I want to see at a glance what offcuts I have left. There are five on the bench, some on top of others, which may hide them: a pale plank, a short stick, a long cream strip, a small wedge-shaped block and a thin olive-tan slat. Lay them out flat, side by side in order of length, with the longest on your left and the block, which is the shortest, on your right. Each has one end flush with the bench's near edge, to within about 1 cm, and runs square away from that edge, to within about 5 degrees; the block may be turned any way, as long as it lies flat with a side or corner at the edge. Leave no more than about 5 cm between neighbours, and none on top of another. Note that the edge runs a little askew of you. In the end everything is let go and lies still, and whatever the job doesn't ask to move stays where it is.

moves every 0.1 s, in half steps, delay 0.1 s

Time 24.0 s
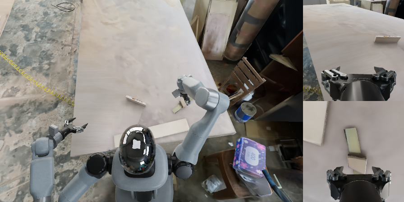C562 R573788401518598506452503588088e575654331 L389767354534559573591499458101e385726212

hold
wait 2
R504508498
R504516498501502498500
R502514497
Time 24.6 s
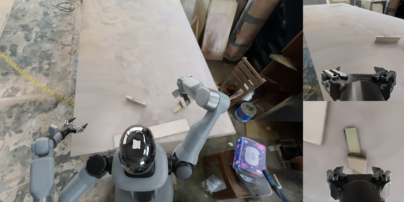C562 R574789401519598507452503588088e576654332 L389767354534559573591499458101e385726212

R502516494
R501516496
R502518494
R502514497e512510504
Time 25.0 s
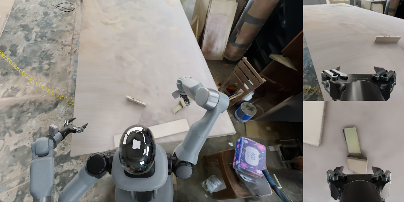C562 R574792401519598507453503588088e576656333 L389767354534559573591499458101e385726212

R502512497e512510504
R497512498
R496508499
R498508499500500503486
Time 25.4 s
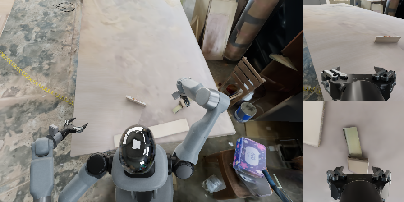C562 R574794400519598506453503588088e577657334 L389767354534559573591499458101e385726212

R497508500502500501486
R498506499500500500460
R498502496498500499467
R498500499500500500479
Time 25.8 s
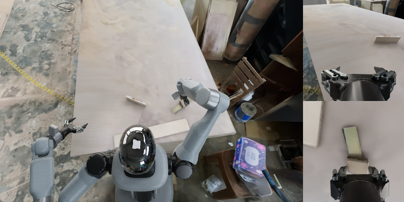C562 R574795400519598507453503588063e577658334 L389767354534559573591499458101e385726212

R497500500500500500482
R497500500499500502482
R498500499499500502482
hold
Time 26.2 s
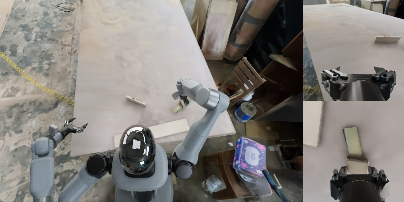C562 R574795401519598506453503588063e577657334 L389767354534559573591499458101e385726212

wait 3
R502478494
R505458489500502500490
R518458471501506498490
R530470450501510498490
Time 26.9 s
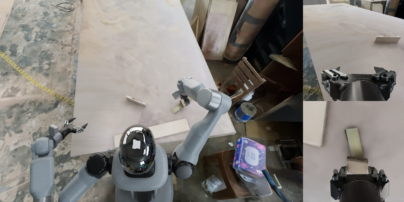C562 R575789398519598507454503589063e579654330 L389767354534559573591499458101e385726212

R535484437500512500490
R534490438500512500490
R533496437500512500490
R533496437500510500490
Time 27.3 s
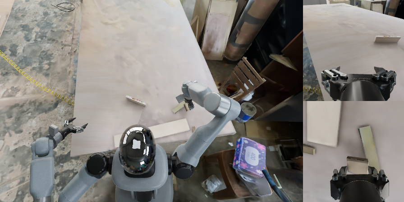C562 R582787386519598505462502593063e584650321 L389767354534559573591499458101e385726212

R534496436498510499490
R534498438498512499490e535492451
R534498438500512500490e536496450
R533498437500512500490
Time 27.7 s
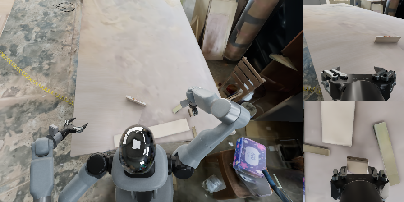C562 R589787374519598503470503595063e590648311 L389767354534559573591499458101e385726212

R533496437500510500490
R533498437500510500490
R534498438501512498490
R534498438501512498490
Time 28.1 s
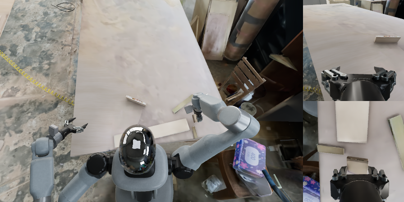C562 R596786362520598502478503598063e594646301 L389767354534559573591499458101e385726212

R533498437500512500490
R533498437500512500490
R533500440500512500490
R532504442500510500490
